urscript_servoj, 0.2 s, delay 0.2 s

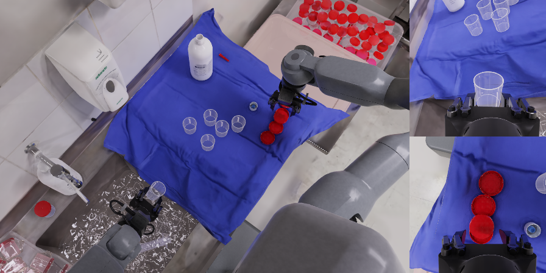R joints -14 -19 -42 106 -1 13 -68, 239 -558 340, -6 -3 -100, 96 27 -7, 64. L joints -49 -67 114 -111 -72 5 -7, 419 -61 351, 25 -62 -74, -95 -1 -31, 45. Camera 148 26 1498, 21 -28 -94, -80 -60 0
servoj([-0.2497, -0.3347, -0.7368, 1.8458, -0.0243, 0.2318, -1.1794]) # right
rq_move(72) # right
servoj([-0.8542, -1.1761, 1.9813, -1.9449, -1.2497, 0.0903, -0.1263]) # left
rq_move(126) # left

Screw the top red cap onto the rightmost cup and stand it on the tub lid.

servoj([-0.2586, -0.3303, -0.7642, 1.8473, -0.0413, 0.2193, -1.1425]) # right
rq_move(67) # right
rq_move(136) # left
